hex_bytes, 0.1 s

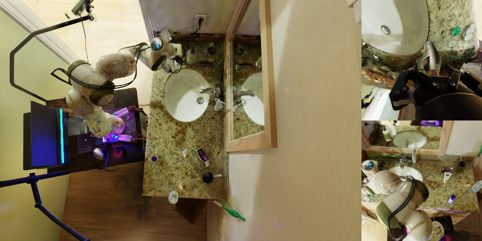R -22 1167 672, 30 91 29, -69 0 72, 88. Camera 1311, 0 98 19, 100 0 0

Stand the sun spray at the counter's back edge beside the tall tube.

8008008008008008000BD
